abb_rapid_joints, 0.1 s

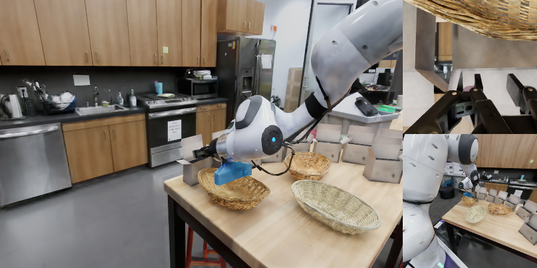R joints -18 26 32 -110 -152 157 145, 734 162 108, 90 8 -42, -8 100 2, 36. Camera 77 516 423, 84 -45 -31, -47 -88 1
MoveAbsJ [-18.2,25.9,32.2,-110.1,-152.3,156.6,145.1], vmax, fine, tool0;
g_MoveTo 35.9;

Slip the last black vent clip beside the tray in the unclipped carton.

MoveAbsJ [-18.9,22.3,32.5,-112.2,-151.2,158.1,145.5], vmax, fine, tool0;
g_MoveTo 35.8;
